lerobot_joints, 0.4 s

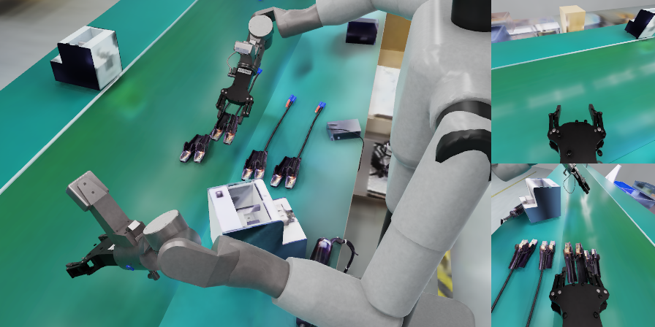R joints 70 54 -95 -63 51 -21 63, 480 -194 85, 7 83 -56, 99 0 11, 50. L joints -14 20 -11 -96 8 52 -41, 575 338 114, 79 -22 -57, -27 -96 0, 70. Camera 136 787 797, 23 -73 -64, -96 -29 0
{"right_j1.pos": 70.5, "right_j2.pos": 53.6, "right_j3.pos": -95.0, "right_j4.pos": -62.5, "right_j5.pos": 50.7, "right_j6.pos": -21.1, "right_j7.pos": 62.8, "right_grip.pos": 72, "left_j1.pos": -13.8, "left_j2.pos": 20.1, "left_j3.pos": -10.9, "left_j4.pos": -96.0, "left_j5.pos": 7.7, "left_j6.pos": 52.3, "left_j7.pos": -41.0, "left_grip.pos": 100}

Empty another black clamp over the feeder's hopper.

{"right_j1.pos": 67.0, "right_j2.pos": 46.4, "right_j3.pos": -95.6, "right_j4.pos": -50.4, "right_j5.pos": 54.2, "right_j6.pos": -22.1, "right_j7.pos": 68.3, "right_grip.pos": 13, "left_j1.pos": -13.8, "left_j2.pos": 20.1, "left_j3.pos": -10.9, "left_j4.pos": -96.0, "left_j5.pos": 7.7, "left_j6.pos": 52.3, "left_j7.pos": -41.0, "left_grip.pos": 100}
